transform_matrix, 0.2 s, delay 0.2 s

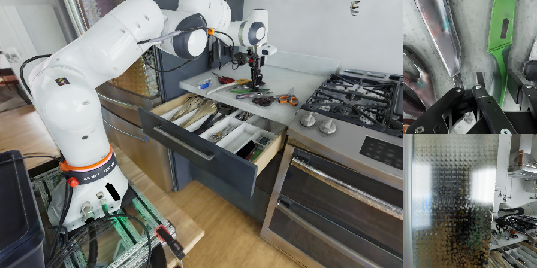R 809 -1 24, 6 -8 -99, 68 74 -2, 34. Camera -57 -517 426, 55 60 -58, 73 -69 -2
matrix: -0.733 0.677 0.060 0.809 0.673 0.735 -0.080 -0.001 -0.099 -0.018 -0.995 0.024; gripper: 0.034

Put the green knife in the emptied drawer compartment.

matrix: -0.730 0.678 0.091 0.818 0.672 0.735 -0.086 0.001 -0.125 -0.001 -0.992 0.014; gripper: 0.035
